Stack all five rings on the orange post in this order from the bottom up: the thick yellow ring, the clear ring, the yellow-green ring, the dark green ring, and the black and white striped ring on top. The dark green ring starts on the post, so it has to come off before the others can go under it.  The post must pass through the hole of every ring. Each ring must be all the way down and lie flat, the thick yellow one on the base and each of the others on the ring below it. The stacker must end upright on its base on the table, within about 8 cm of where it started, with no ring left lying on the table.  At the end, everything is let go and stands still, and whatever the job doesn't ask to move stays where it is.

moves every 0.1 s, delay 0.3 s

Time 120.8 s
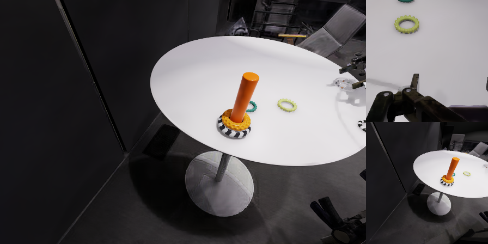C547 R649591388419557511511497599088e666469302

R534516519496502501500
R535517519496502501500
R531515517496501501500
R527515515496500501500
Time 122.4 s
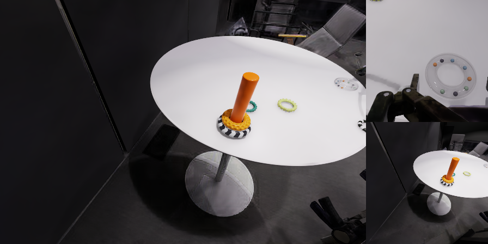C547 R676599401420557518520497598088e678487308

R499506499496498501500
R499506499496498501500
R500505499496499500500
R500505500
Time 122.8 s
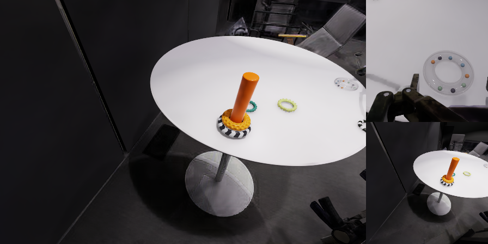C547 R677599401419557517519498598088e679489308

R499503501
hold
hold
hold
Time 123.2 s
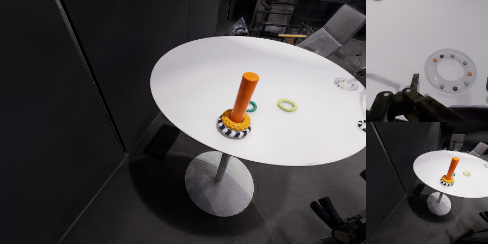C547 R677600401419557515519501598088e679491309

hold
R501499498
R501499498
R500499499
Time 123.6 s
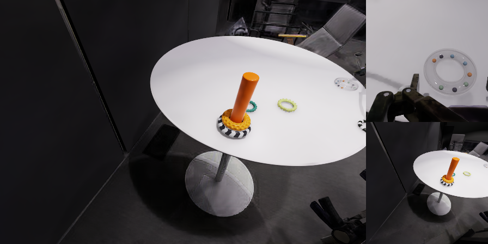C547 R676601401419557514518501598088e678491309

R500498499
R499498499
R499498499
R499498499
R499498499
R499498499
R499498499
R499498499
R499498499
R499498499
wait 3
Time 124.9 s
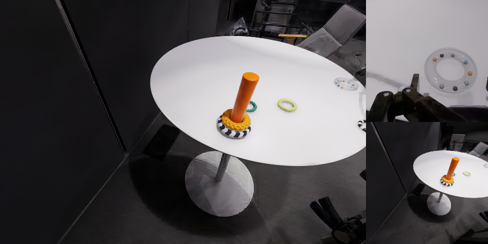C547 R677601401419557514518502598088e678491309

hold
hold
hold
hold
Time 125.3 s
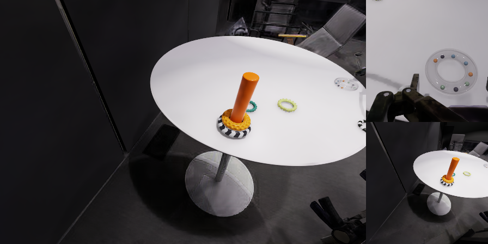C547 R677600401419557514519502598088e678490309

R501501501
R497506503
R493512505
R494512505
R492514506
R492515506
R491516507
R491516507
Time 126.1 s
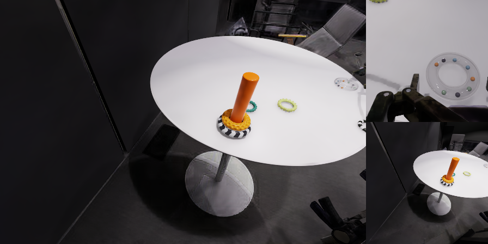C547 R674600401418556514518502598088e678490309

R493515507
R494514507
R494513507
R493512508
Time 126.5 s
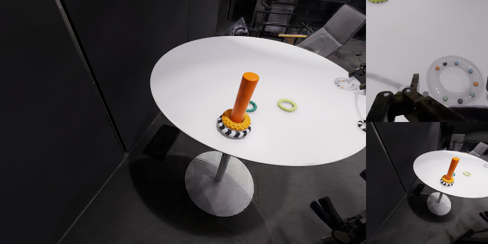C547 R671602401418556513518502598088e677491309

R494512508
R496511508
R499510507
R500510507
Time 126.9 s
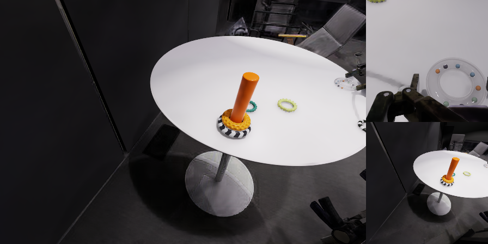C547 R669603401419557513517502598088e676491310

R501510507
R500509506
R500506505
R501503504
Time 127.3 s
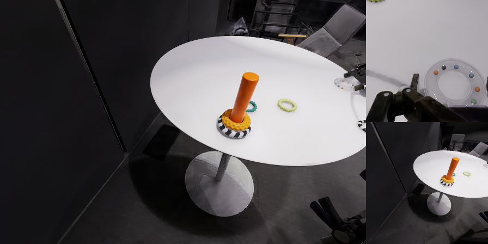C547 R668604402419557514518502598088e676491310

R502501504
R503499503
R502499501
hold
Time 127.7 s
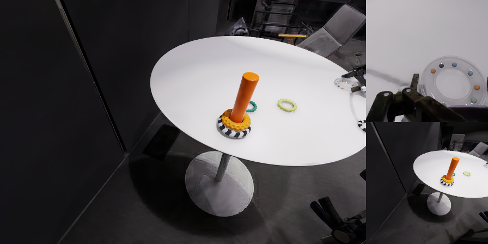C547 R668606403419557515519501598088e676492310

hold
hold
hold
R500499499500500501460
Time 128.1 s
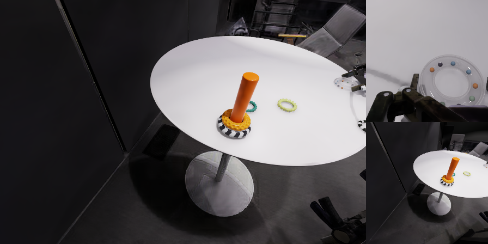C547 R669606404420557515519501598088e676493310

R500499499500500501460
R500499499500500501460
R500498499500499501460
R498486498500499501460
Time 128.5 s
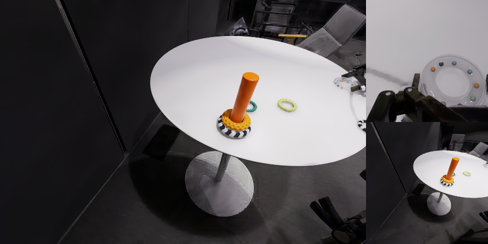C547 R669606404420557515519501598085e676493311

R496474497
R483462490
R469451483500498500490
R459451476499497500490
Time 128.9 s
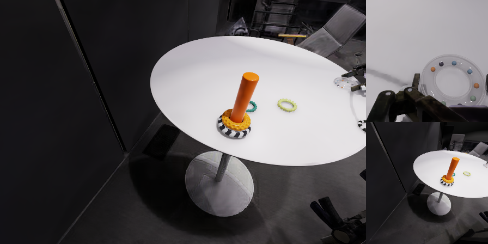C547 R668605404419557515518501598085e675491310

R453456471499497499490
R452463467499497499490
R465474471
R468479471499499498490
